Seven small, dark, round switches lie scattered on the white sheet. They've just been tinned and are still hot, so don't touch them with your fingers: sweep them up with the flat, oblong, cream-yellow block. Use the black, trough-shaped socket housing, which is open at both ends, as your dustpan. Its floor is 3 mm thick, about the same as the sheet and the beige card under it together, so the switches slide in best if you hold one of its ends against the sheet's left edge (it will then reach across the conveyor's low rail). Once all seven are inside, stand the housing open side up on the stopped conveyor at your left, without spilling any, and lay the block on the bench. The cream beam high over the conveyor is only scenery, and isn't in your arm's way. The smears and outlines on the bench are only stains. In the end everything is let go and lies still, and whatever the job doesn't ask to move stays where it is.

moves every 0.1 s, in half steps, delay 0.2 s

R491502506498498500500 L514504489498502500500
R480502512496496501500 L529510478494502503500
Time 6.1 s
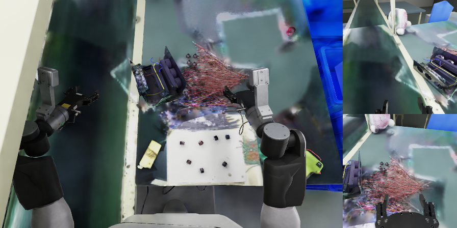C572 R557669329489556582599498515070e573666203 L423674329523558578596498473071e424663202

R467502520494494503500 L546516465491504504500
R458504526494494503500 L560516459491506504500
R452504529493492505500 L561518456491508504500
R471500520496496503500 L540512472492506501500
R469498522496496503500 L537512471492504503500
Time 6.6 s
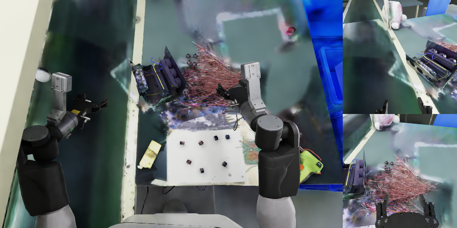C572 R550671333485559579598501519070e572666210 L432677322524564573595499470071e425662198

R458504524492492503500 L550514462493504505500
R449502532492490503500e508492555 L565518456491506504500
R466500523496494503500 L543512470492506501500
R474502523496496501500 L541510470492506501500
R460506526492494503500 L550516462491504504500
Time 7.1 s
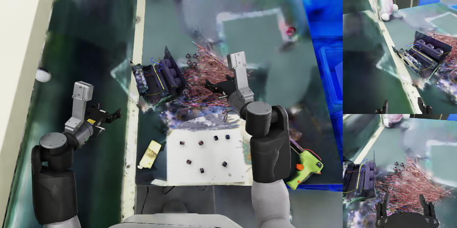C572 R540672339478563574597505524070e571665220 L444680313524570568594500466071e427662193

R455504531492492501500e530478562 L563518456491506504500
R474500523496494499500e522482543 L543510470494506501500
R476500525496494499500 L541510470492506501500
R462504527492494501500 L550516462491506504500e597514484
R451504531492492503500 L571516454488506500500e606510481
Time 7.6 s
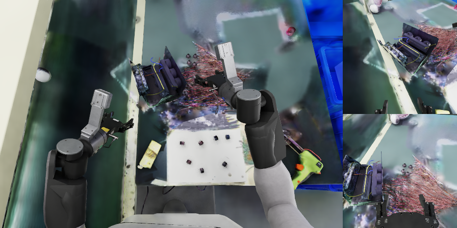C572 R531674344473567569595509529070e575662231 L454684305524575562593501463071e431662189

R467500522496494501500 L555508470491504498500e568502485
R467500522494494503500 L555508470493504497500
R458502526492492503500 L550514462491504504500
R451502531492492503500 L567516453488508502500
R465500521494494503500e505476538 L548508471494504499500
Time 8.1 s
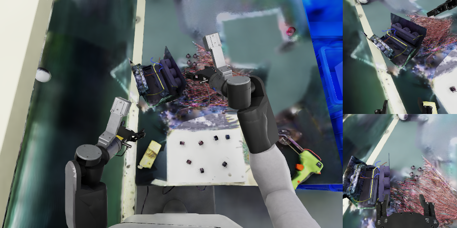C572 R521676350467571563593513534070e574658241 L465688296523581555591502459071e447663185

R467500518494494503500e509474539 L544510472494504499500
R474504525496496499500 L541514470492504501500
R470502524496496501500 L545514469492506501500
R469500518496494503500e502474534 L536512475494504501500
R477498516496496503500e510472531 L531510478
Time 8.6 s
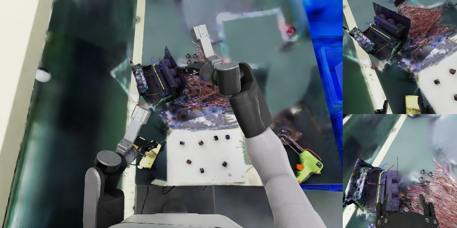C572 R512677355463573557591517538070e573653250 L476691288522585548590501456071e456660180

R494498513 L518506487496502499500
R494498511500498498500 L513510492
R489502508498498500500 L506512499
R485500509e512478520 L506516497
R485500507498498500500e516474521 L503516495e491500496
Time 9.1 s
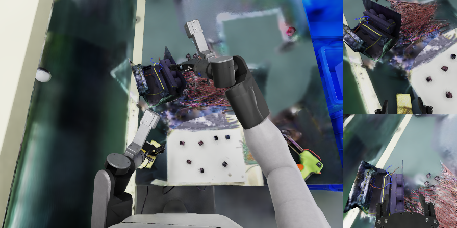C572 R507678358460574554590520540070e573649256 L481693285523586545589500454071e460659178

R498500511499496496500 L503516495e485502497
R494498511498498500500 L501516496
R494500509 L504512497
R494498503e510486510 L502506498
R496498501e512488508
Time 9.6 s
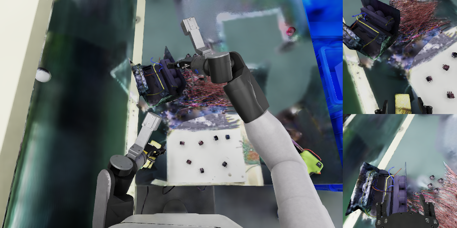C572 R505678360459575552589521541070e575645260 L482697284523586545589500454071e460658176

R507498503
R503498504
hold
hold
hold
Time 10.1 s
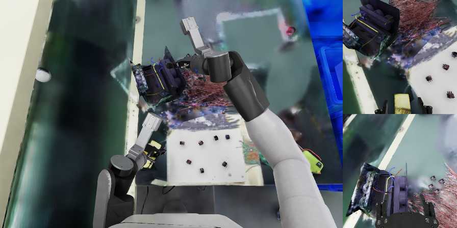C572 R504678360458575551589521541070e576643261 L482697284524586545589500454071e460657176

hold
hold
hold
R498508500500500500465 L500508500500500502489
R496518503500500500465 L500516500500500502489
R493538505500500500477 L504536499498500500493
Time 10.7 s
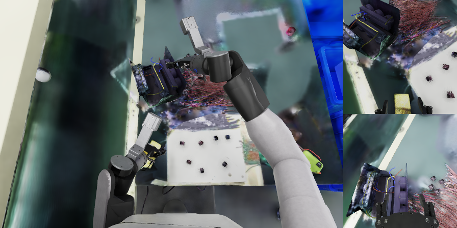C572 R504678360458575551589522541064e576643261 L482697284523586545589500454069e460657176

R491546506500500502494e505494505 L502546500e501496494
R492538501e507492505 L500536498e489500496
R499530506 L497528496
R496524509 L498526498
R493524505 L500526498
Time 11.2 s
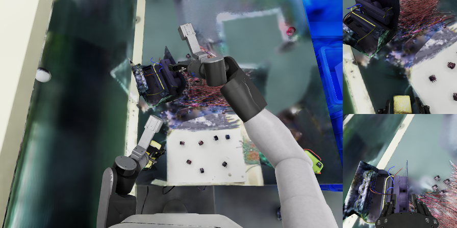C572 R502686361457574552588523541036e576642261 L483705284523586545589500454061e461657175

R492520503 L500520498e476506502
R494516503 L500516498e468508504
R494512503 L498512500
R492512503 L502510502
R492512503 L502510502
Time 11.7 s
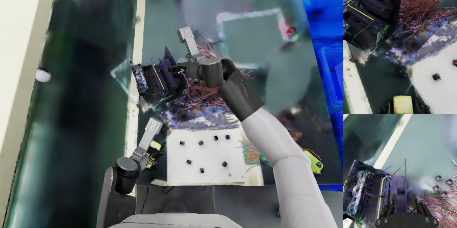C572 R501691363457574552589522541036e575642262 L482710284523587544589500454061e458657174

R492512501 L500510500e480504504
R494506501 L500506500e478504502
R496504499
R495504497
R495504497
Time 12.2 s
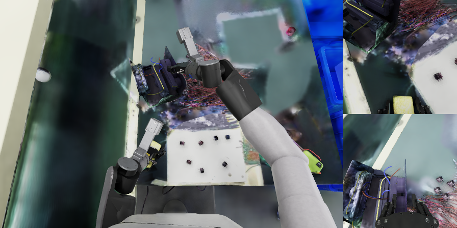C572 R501693364457574552589522541035e574642263 L482712284523587545589500454061e456657175

R497504496
R497504496
R497502496
R497502496
R497502496
R497502496
R497502496
R498502498
R500504498
R498502498498500500465 L500500500500500500460
R498502498498500502465 L500500500500500500460
R504502501500500500478 L500500500500500500460
R504494501 L500500500500500500460
R505492503 L500500500500500500460
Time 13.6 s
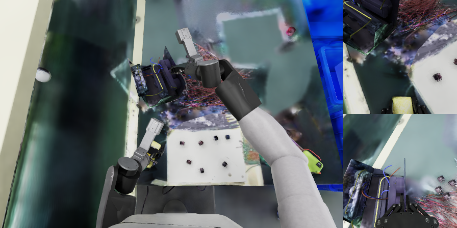C572 R500694363457575551588522541003e573642263 L483712284523587544589500454046e456658175

R505494503 L500500500500500500460
R503490506 L500480500
R503486506 L500462500
R503480506 L491440506502508500490
R503472506 L483430505504514501490
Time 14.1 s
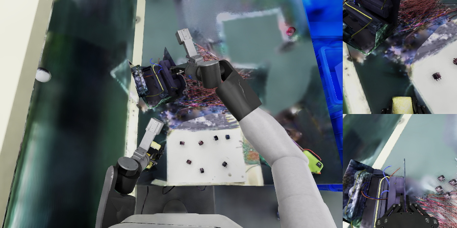C572 R500694363457575551588522541003e574642262 L483710284522587544589500454046e454658175

R501474508 L481452510507510503490
R499472508 L477464508505520503490
R497468507 L463462507503532506490e408508539
R492466501503494504497 L442452517508536511490
R487470494503490504497 L444452514508536511490
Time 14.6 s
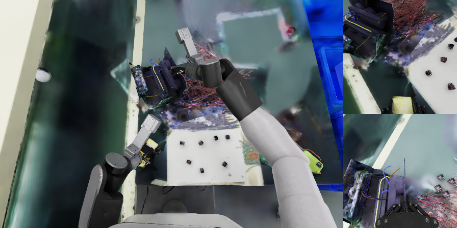C572 R501692362458575550588522541003e574642263 L479698283529587541581501441046e440660181

R484474489504486501497 L441454513508536511490
R478476482504480501497e522478510 L444454514508538509490
R473478476504476501497e525474512 L443454512508536509490e392454542
R475478476504476501497 L439454513508536511490e386440541
R471480473505474503497 L439456513508536513490
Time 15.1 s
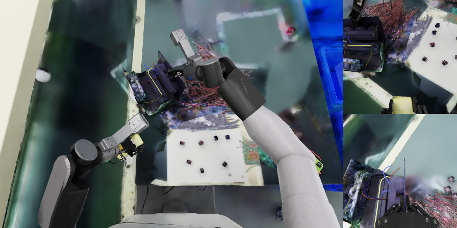C572 R496689356451575544582523553003e577639263 L468687285537587533556508417046e415656192

R470482471505474503497 L439458513506536511490
R470482471504474501497 L443456512506536509490e416418532
R468480469504472501497 L440456515508536511490
R466480470504472501497 L443460512508536511490
R468482471502474502497 L451462509506534509490e446414518
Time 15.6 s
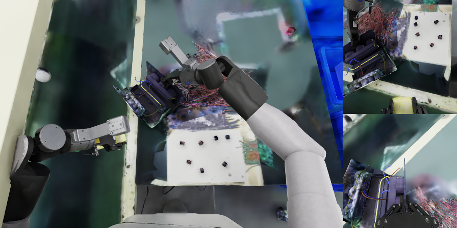C572 R488689346441575531566523571003e580635266 L455676287542588524523515404046e391639201

R468482471503474504497 L456466506507534507490e457420510
R466482472505474503497 L460470503511536506490
R466482470504474501497 L471478497511534502490
R466482470502472502497 L480482493512532500490e485458495
R464482470503472504497 L488488490514532499490e490468490
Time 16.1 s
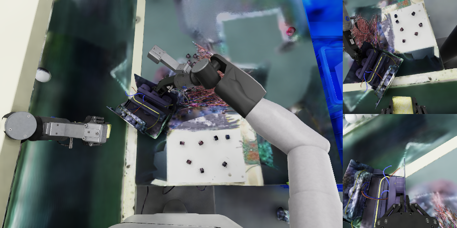C572 R480688336435574516546523586003e580630269 L445667288545588516489523403046e381622204

R466484472505474503497 L494492487514532499490
R466484468502474502497 L505498485515532495490
R464484468502474502497 L511500484517532493490e501494482
R462482468503472504497 L516504479517530491490e498488480
R464484468503472504497 L518508476517530493490
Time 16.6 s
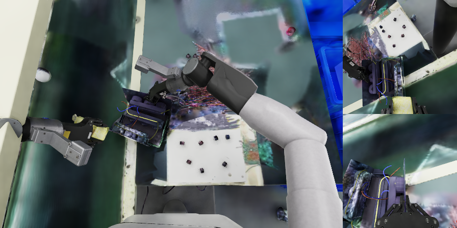C572 R472688325433574499524523595003e575626273 L445664285551585514462537416046e380618201

R466486470502474502497 L520510476519532490490
R466486468502474502497 L522506478520532488490
R463484466503472504497 L522508478518530489490e494478491
R463484466503472504497 L524508477519530490490e489464496
R463486466502472502497 L517514470517532493490
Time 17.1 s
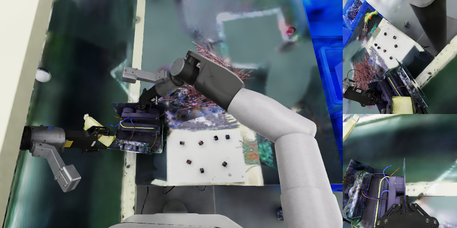C572 R464687315435574483499522598003e567622276 L450665280563577512444555438046e381619197

R463486466502472502497 L520510474517532491490
R468490471502478502497 L522508478517530491490
R473496476502482502497 L523506480519530490490
R481506485500486502497 L525506479518532489490
R487512494500492502497 L523504480518530489490e507524507
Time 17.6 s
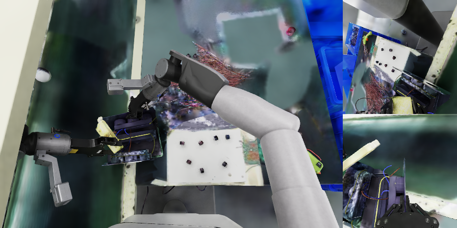C572 R457687306440574469476521595003e558620278 L456668273571570505435568467046e380617197

R492508499 L514500489511518492490e503512504
R496504499 L512502490509514494490
R494500501 L512502490511516494490
R496502503 L514500489509516494490
R496500503 L507506484506516499490
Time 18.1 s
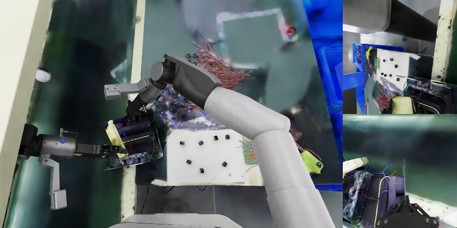C572 R455691304442574466472521594003e553621277 L460668270576565499436576490046e381621199

R496496503 L507506484506514497490
R496492501 L508504486508514497490
R494492501 L508504488508514497490
R494492503 L505502493504508497490e496484511
R496492503 Le497488507
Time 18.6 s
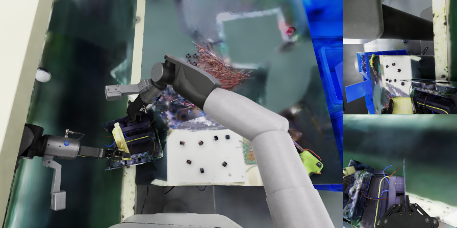C572 R455692304442574466472521594003e553621277 L462669267578562494438578505046e378612203

R498494500
R498496500
hold
hold
hold
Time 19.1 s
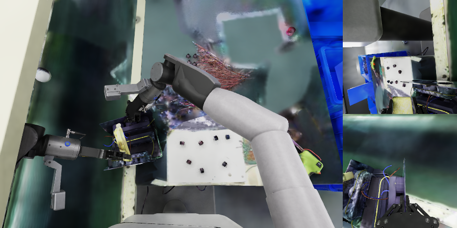C572 R455692304441573466471521593003e552621277 L463669267578562493439579507046e377611204

R500500502500500500533
R500500502500500500533
R502502500500500500525
R502504498500500500507
hold
hold
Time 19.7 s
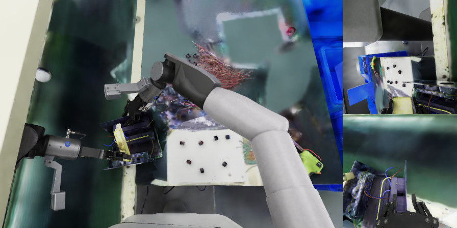C572 R455691304441573466471521593034e553621277 L463670266578562493439579507046e377611204

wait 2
R507492503
R511482506
R523464512502498500500
R532450517504496501500
R539446513511488504500
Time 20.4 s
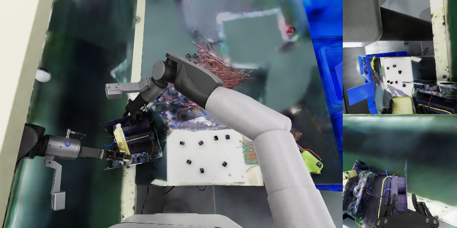C572 R456689305441573465471521593035e555620278 L463670266578562493439579507046e377611204

R542448505515482505500
R544450496521476506500
R548452493524472508500
R547456489524470508500e551452503
R545460490526470507500e547448502
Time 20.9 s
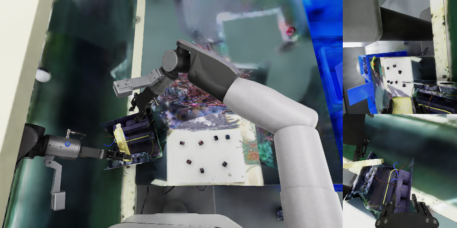C572 R466677305443575466456507590035e566613279 L463670266579562493439579507046e377611204

R539462491527472505500
R531464490526472507500
R521468484524470508500
R517472483524470508500
R507474480524470508500e516462499
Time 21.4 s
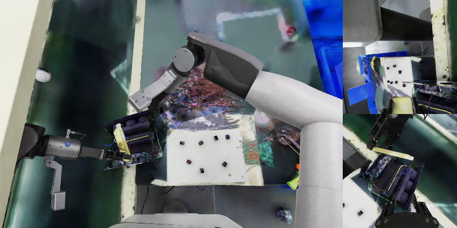C572 R475668302446578469434484573035e576604279 L463670266578562493439579507046e377611204

R500476480524472508500e510460500
R496480478525472506500
R492484477526470507500
R489484476526470507500
R489484476524470508500
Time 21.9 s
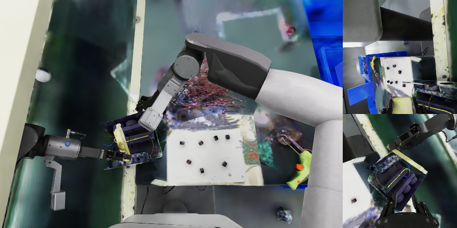C572 R476663297449581472419465547035e579597278 L463670266578562493439579507046e377611204

R489482476524470508500
R489484476524472508500e502476500
R489482476524470510500e502478500
R492484477526470507500
R489484476524472508500
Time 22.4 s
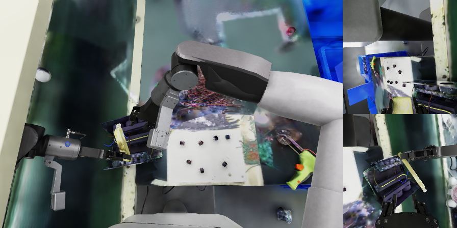C572 R473659291449583477414451515035e580593278 L463670266578562493439579507046e377611204

R487482474524470508500
R489482476524470508500
R487482476524470508500
R485488476522472508500
R484492477520476509500
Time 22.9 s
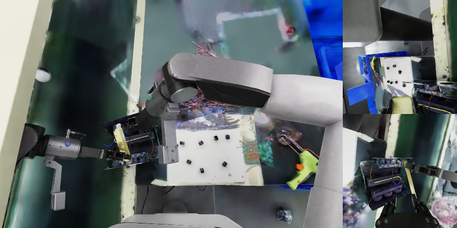C572 R470656285449584482418446480035e580591278 L463670266578562493439579507046e377611204

R482506477515480505500
R478516478511484504500
R476524482504492501500
R481526485
R484526493500498500500e487526504
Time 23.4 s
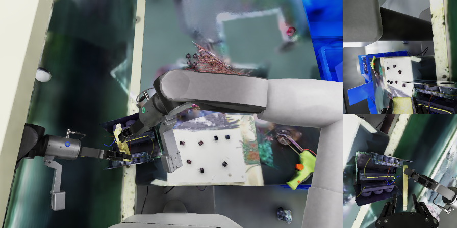C572 R466657280448584485427447458035e579592279 L463670266578562493439579507046e377611204

R487520494e489524504
R491512496
R493508497
R492510499
R489512498
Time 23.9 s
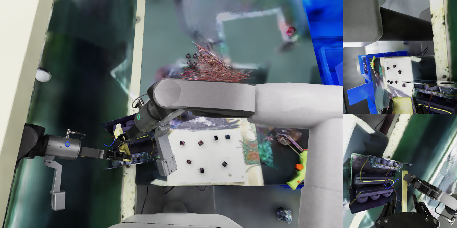C572 R463661279448584484427447457035e576596280 L463670266578562493439579507046e377611204

R491514498
R491514498
R493508497
R498502498
hold
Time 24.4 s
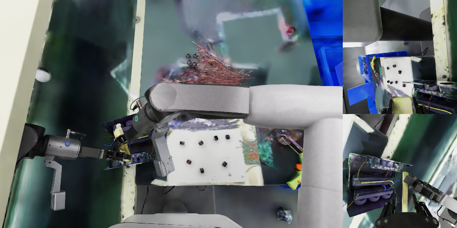C572 R461664278448584485427447456035e574598280 L463670266578562493439579507046e377611204

hold
R498500500502500500464
R498500500502500500464
R500500498500500500478
R500500500500500500491
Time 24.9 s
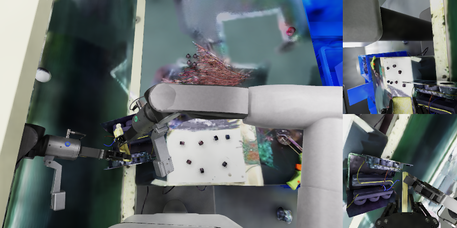C572 R461664278448584485427447457016e574598280 L463670266579561493439579507046e377611204

R500500500500500500491
R500500500500500500491
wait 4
L500500500500500500521
L500500500500500500521
L500500500500500500518
hold
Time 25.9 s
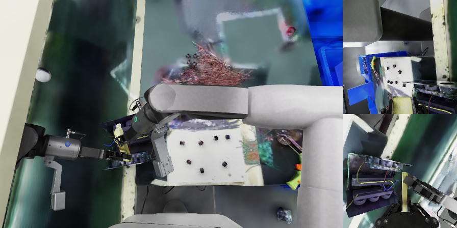C572 R461664278448584485427447457010e574598280 L463669266579561493439579507054e377611204

hold
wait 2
L489490496
L476480490
R508502501500502498491 L466476492494496501500e492446487
R515502503499502494491 L460480491488490502500
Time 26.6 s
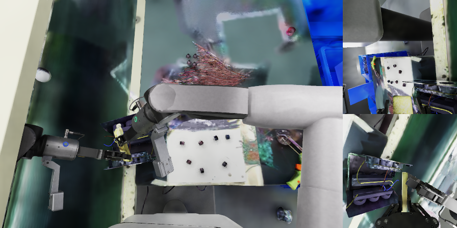C572 R461664278448584485427447457010e574597280 L461668266579561493439579507065e377609204

R534504508500504488491 L472496505480482504500
R547504514501506484491 L487508517474476505500
R560506515500508480491 L492514524473474507500
R564506515498508478491 L494512525472474505500
R568508516498510476491 L494512525474474505500
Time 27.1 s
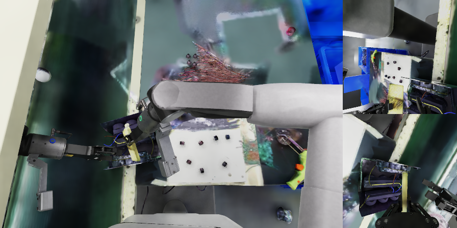C572 R469666279456589485421454459010e576595280 L456665268579562496438577485065e376599203

R568508518500510476491 L495512527474472505500
R566510516500508478491 L497510527474472505500
R566512516500508478491 L497510527474474505500
R566516516500508478491 L497510527474474503500
R566518516500508478491e501460494 L495510527472474503500
